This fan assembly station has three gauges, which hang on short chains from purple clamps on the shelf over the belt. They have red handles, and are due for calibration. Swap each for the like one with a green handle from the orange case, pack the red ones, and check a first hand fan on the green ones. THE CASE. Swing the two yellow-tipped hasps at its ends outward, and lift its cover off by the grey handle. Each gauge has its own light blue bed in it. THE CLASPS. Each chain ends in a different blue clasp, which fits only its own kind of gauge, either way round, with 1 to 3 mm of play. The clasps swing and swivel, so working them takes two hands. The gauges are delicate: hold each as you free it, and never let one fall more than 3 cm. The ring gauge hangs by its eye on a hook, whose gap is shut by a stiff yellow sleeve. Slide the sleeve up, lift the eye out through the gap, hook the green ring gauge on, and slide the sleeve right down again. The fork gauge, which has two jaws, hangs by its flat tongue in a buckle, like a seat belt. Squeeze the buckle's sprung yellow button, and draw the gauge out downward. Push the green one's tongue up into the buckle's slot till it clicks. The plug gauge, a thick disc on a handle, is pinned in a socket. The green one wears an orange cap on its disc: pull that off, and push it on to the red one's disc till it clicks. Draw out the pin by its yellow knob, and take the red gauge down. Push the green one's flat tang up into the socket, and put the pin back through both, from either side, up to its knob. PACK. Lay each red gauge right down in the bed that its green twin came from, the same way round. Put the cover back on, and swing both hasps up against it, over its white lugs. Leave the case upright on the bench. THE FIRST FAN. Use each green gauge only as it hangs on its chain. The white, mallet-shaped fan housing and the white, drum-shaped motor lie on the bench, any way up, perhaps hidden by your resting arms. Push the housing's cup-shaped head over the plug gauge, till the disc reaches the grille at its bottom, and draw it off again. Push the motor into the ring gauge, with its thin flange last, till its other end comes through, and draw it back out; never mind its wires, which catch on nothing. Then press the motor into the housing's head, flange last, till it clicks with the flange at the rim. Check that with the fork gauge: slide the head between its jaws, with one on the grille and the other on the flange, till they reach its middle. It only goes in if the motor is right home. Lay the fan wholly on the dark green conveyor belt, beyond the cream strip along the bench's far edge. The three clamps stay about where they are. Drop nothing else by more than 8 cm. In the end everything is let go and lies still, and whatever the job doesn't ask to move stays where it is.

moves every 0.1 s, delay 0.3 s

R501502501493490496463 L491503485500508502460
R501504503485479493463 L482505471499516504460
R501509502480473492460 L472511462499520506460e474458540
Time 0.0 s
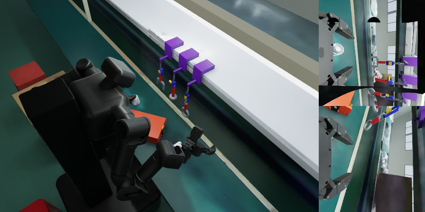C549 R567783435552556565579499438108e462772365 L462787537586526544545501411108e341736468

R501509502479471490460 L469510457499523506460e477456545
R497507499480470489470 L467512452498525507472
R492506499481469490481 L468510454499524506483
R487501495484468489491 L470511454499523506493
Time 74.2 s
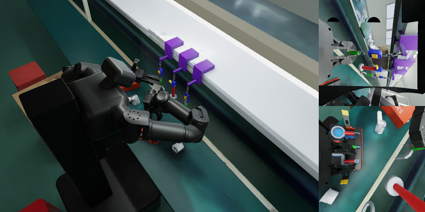C549 R495798491504596527595505468041e545724411 L504772540596523482482499402018e359756533

R501460537523493493500
R501459529521491491500
R501457521521489488500
R502455516521488486500e501501482
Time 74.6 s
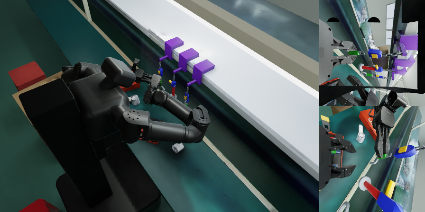C549 R496782512506580560596510476054e546722410 L504772540596523482482499402018e359756533

R502458512520491487500e499508480
R502461512521494489500
R501469511522499493500
R502476511522503497500
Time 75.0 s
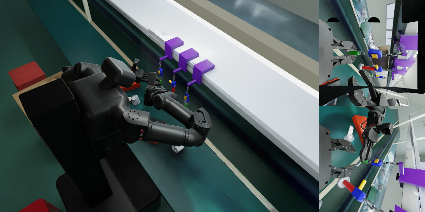C549 R498764521508556583600496492054e546722404 L504772540596523482482499402018e359756533

R500488510520507502500
R502493511520510505500
R498498509517508506500
R498500508514507505500e480536508
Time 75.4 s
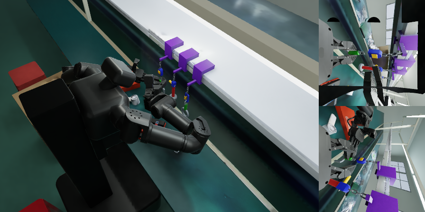C549 R500749527515523596599488487054e544731399 L504772540596523482482499402018e359756533

R497502505507503503500e487522504
R496504502
R498499501
R497499500
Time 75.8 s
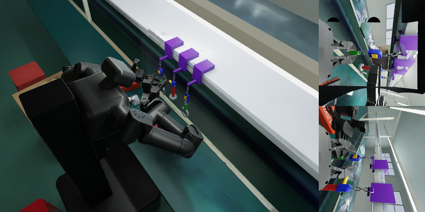C549 R502747531527501596596499473054e538744402 L504772540596523482482499402018e359756533

R497499500
R498500500
hold
hold
hold
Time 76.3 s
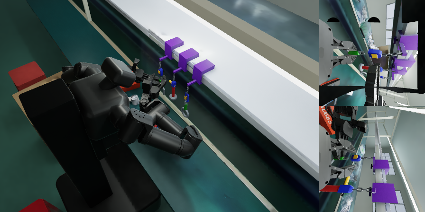C549 R501746531526500596596500474054e537746403 L504772540596523482482499402018e359756533

hold
R503498513500497500500 L499496500501498500490
R506497525500493500500 L499493500502497501490
R510496528501496499500 L498490498502497501490
R510497525 L498490499502496500490
R504499515500500500472 L499494499
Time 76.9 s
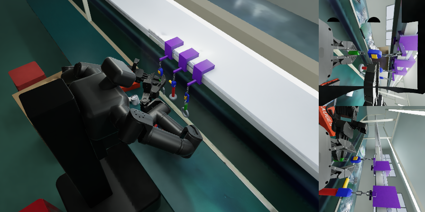C549 R501747534522501598598500478054e537745404 L504771540596524484484500401018e359756533

R502498505500500500472 L499498498
R501499501500500500479e498504499
R501499500500500500492e497504499
R501499500501501501492
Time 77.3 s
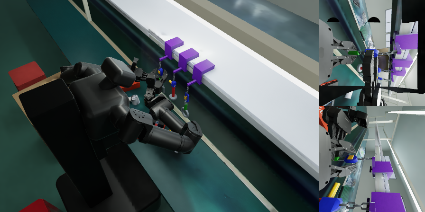C549 R503746542519500598598500481035e537744408 L503769540596525489488502401018e357755532

R501499500501501500493
hold
hold
hold
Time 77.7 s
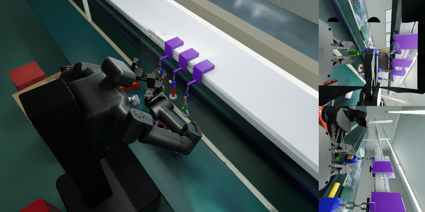C549 R504746542520500598598500480034e537745408 L503768540596525489488502401018e357755532

L501497501500501499490
L502495502500502498490
L501494502
L500494501
L500495500
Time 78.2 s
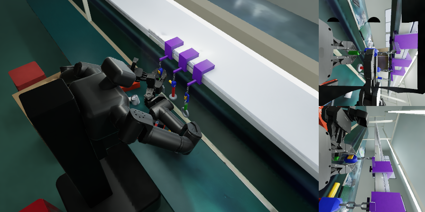C549 R504746542520500598598500480034e537745408 L503767540596523487486502401018e357755532

L500495499
L500494499
L500494499
L500498500
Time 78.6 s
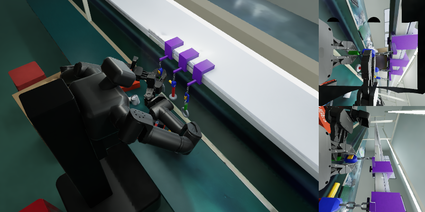C549 R504746542520500598598500480034e537746408 L503766540596523487486502401018e358755533

hold
hold
hold
L500495499
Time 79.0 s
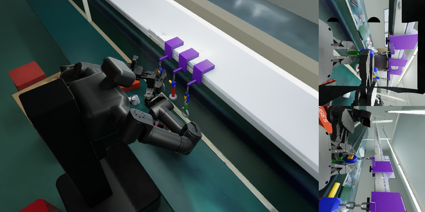C549 R504746542520500598598500480034e537746408 L503764540596523487486502401018e358754533

L500490499
L500486499
L500484499
L501487499
L501494499
L501499500
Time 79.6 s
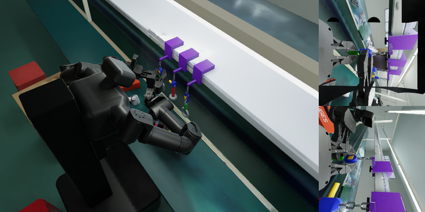C549 R504746542520500598598500480034e537746408 L503761540596524487486502401018e357753534

L501502500
L501505500
L500507500
L500506500
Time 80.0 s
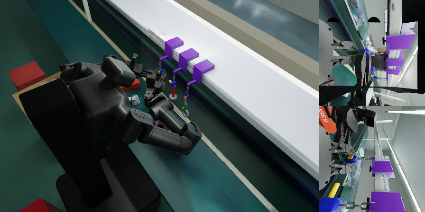C549 R504746542520500598598500480034e537746408 L503760540596523487486502401018e357753534

L500505500
L499505500
L499505500
L499505500
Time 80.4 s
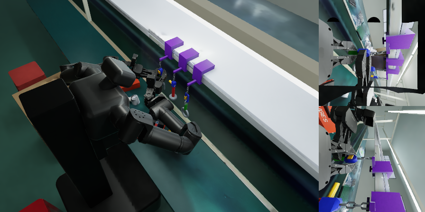C549 R504746542520500598598500480034e537746408 L504760540597522487486503401018e358753534

L499505500
L499505500
L499505500
L499503500
L499500500
R500500500500500500522 L499500500500500501523
R500500500500500500522 L500500500501500500523
R501502500499500500517 L500499500501500500519
R501503500499500500507 L500498500500500499508
R498502486 L485494502
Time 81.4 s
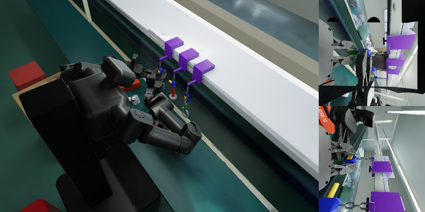C549 R503745542520499598598500480043e537745408 L503761540596523487486502401026e357753534

R495502473 L469490504
R493504470 L461506502491498504496
R493505472 L460523498482496509495
R496504483 L466540491475495513491
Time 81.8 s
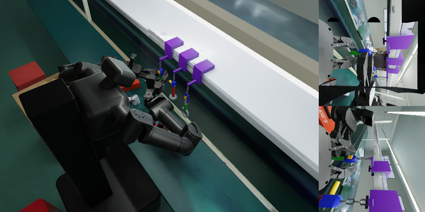C549 R503744539520499598598499480054e537745405 L499760540596523487486502401039e354752531

R499504494 L472549486470495514493
R500502499 L483549475467497513500
R500502500 L493546466465498512500
R500502500 L496536458469496516500
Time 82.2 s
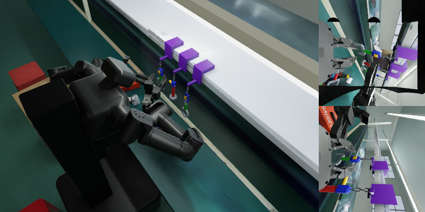C549 R501745530520500598598499480055e538744398 L484771537593531483492471405033e345749519

R500502500 L495530456474494520500
R500502500e497504498 L493521456479494522500e504508493
Re497504498 L491519459482493524500e504507497
L490514463485493523500
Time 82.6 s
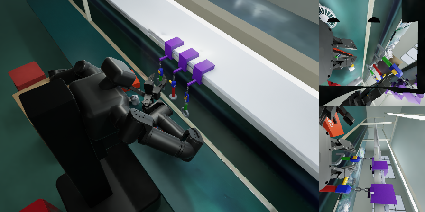C549 R501745530520500598598499480055e538744398 L480790522586541471510430430030e345750517

L488514464486494524500
L488514464486494525500
L489513463486494525500
L491510467488495521500
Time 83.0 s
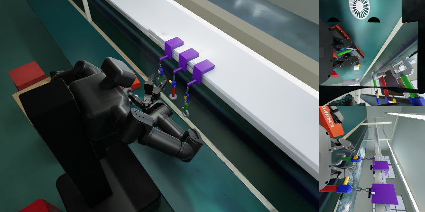C549 R501746530520500598598500480055e537745398 L475799505571562467545424454030e347753516

L492508471489496517500
L497503483494497509500
L502499494
L502498500
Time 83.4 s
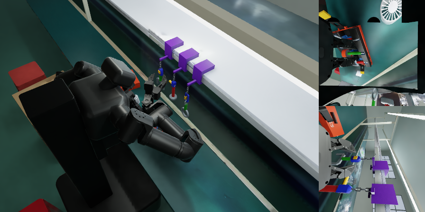C549 R501746530520500598598500480055e537745398 L469805491547577457576440474030e351756518

L501499502
L501499502
hold
hold
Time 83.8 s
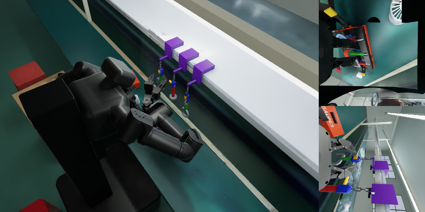C549 R501746530520500598598500480055e537745396 L470805489546577457577441476030e353759518

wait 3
R496499484500493497522 L509510493498501499500
R492498469501485494522 L517521486495503497500
R496502454501482493522 L515523485494502492495
R497505446501481493512 L511520489495501488495
R504516443501489498506 L502513494497500494471
R510525444501496504500e476484445 L498506498499500499472
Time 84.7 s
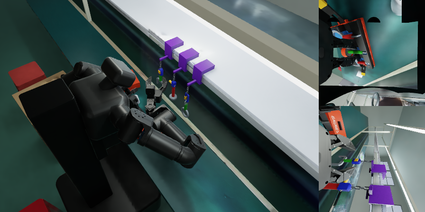C549 R498744521504497600600494496073e538740384 L474809486550573453573435477030e355761517

R509544453498499507500e477496463 L499501499499500500483
R511555462496503506500 L500501500499500500483
R507560472496504505500 L500488500500500500483
R505562478496504504500 L500474500
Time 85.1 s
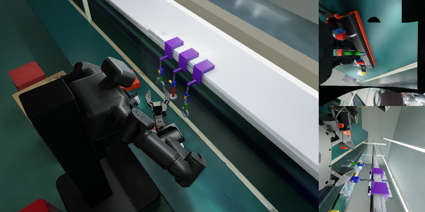C549 R498750499487494599599493512081e532731361 L476813484555567450567429479018e355762516

R502553484496502502500 L505459505504505493490
R501544488497502502500 L509454513508509487490
R501523494 L516465524514513478490
R498509498e495505498 L521479530518517471490
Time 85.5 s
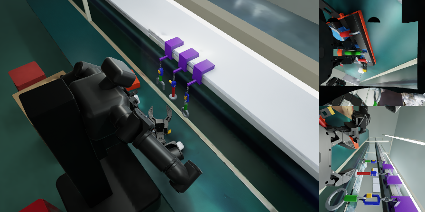C549 R502773488492498600600498508081e528735357 L476806484555567450566428478018e355761517

Re497501497 L523491534520517472490
L525491534519516472490
L530490530519515471490
L534492527519513471490
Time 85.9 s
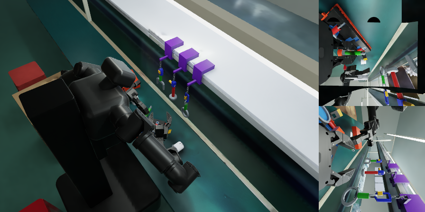C549 R502781486494500600600500506081e526738358 L483794493566556450531419450018e358759526

L530482513521512471490
L525475502524510472490
L515460485527509474490
L507452474530507477490
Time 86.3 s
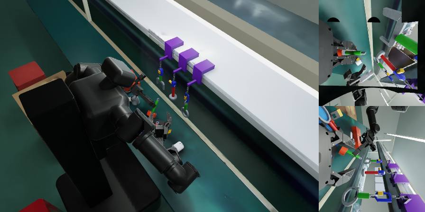C549 R502781486494500600600500506081e526739358 L496791505576541450485436424018e365763530

L501453471526505481490
L499461474521504485490
L499480485511503492490
L499493492502502498490
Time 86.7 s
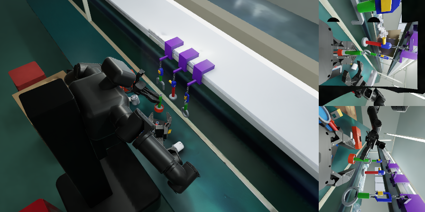C549 R502781486494500600600500506081e526739358 L502775502585532457461483410018e364761532

hold
hold
hold
hold
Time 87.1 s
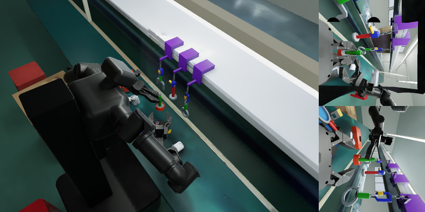C549 R502781486494500600600500506081e526739358 L502767497586529459457500410018e363759534

hold
R502499511499500499500
R503499522498500498500
R502497526
R500498524
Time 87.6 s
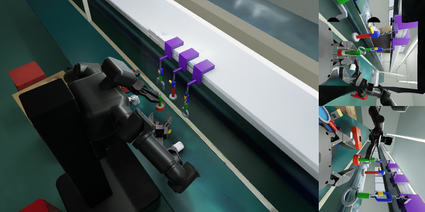C549 R502782486494500600600500506081e526739358 L502767496586530459457500410018e363759534

R500499522
R500499521
R500499512500500500472
R501499504500500500472
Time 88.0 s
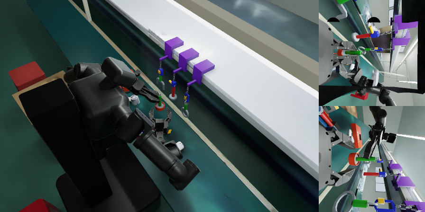C549 R502781496494501600600499506081e528742363 L502767496586530459457500410018e363759534

R501501500500500499478
R501501500500500499491
R501508500500500500495
R501514500499500500495
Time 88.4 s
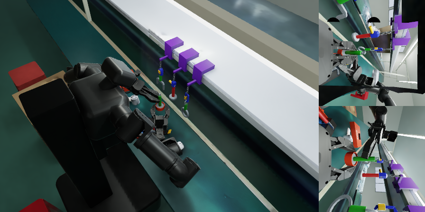C549 R502781500494501600600499506060e528744366 L502767496586530459457500410018e363759534

R501520500499500500495
R501521499499500500505
R500520499
R499517499e492511501
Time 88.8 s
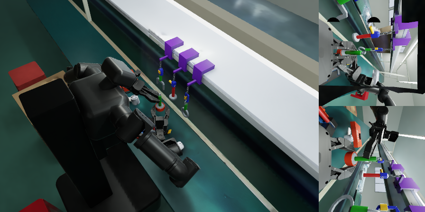C549 R502783500493500600600499507059e528746367 L502768497586530460458500409018e363759534

R498511499e493508499
R500504499
hold
hold
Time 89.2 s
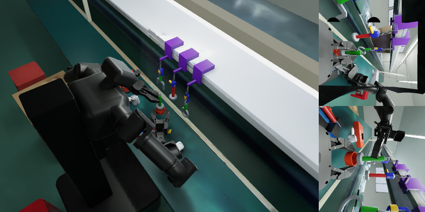C549 R502791500494502600600499506059e526749369 L502767496586530459457500410018e363759534

hold
L491500518500501498490
L482500536500502497490
R513496509500501500500 L478509554501500498490
R527491518501503500500 L478510558500499497490
R540486526501506498500 L496528549500494500490
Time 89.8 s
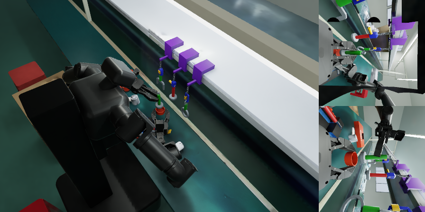C549 R502791500494502600600499506059e526750369 L500766500586527457455501411018e360757534

R544485529501506498500 L514543537499491503490
R538485525501505499500 L523551515498487504490
R529488519501504499500e501503507 L527554503499482504490
R514494510e498504502 L521549490498484504490
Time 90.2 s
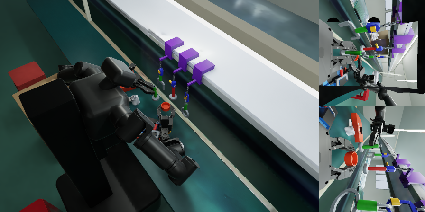C549 R514788508499501600600499501059e527750372 L495773519588525460458502409018e355753530

R505499502 L516542489498485503490
R500502500 L509531492499490502490e507518473
L504523494499495501490e505512481
L502518500
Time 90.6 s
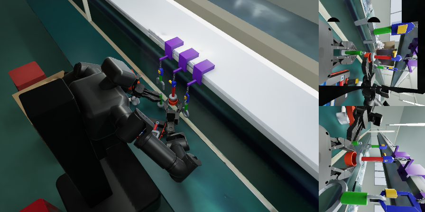C549 R523784514503500600600498497059e528750375 L504794521594529482481500402018e360763524

L501519501
L500512501
L500505500
hold
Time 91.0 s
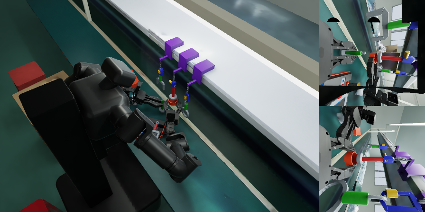C549 R523784514503500600600498496059e528750375 L506803519595530488488499401018e362767517

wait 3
L500500501500500500525
L500500501500500500525
L500500501500500500521
L500501501500500500508
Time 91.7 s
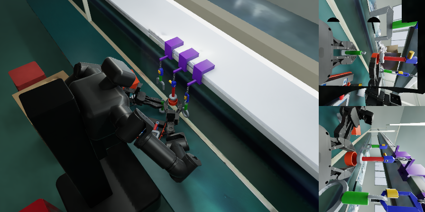C549 R523784514504500600600498496059e528750375 L506805519595530489488499401019e363768516

L485495502
L471489504
L479469499500502496500
L493452495501503492500
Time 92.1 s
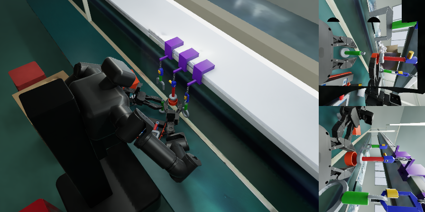C549 R523784514504500600600498496059e528750375 L505804520595530489488499401041e362767516

L507441491500503488500
L514440488499503486500
L522441488498503486500
L527443488496503486500
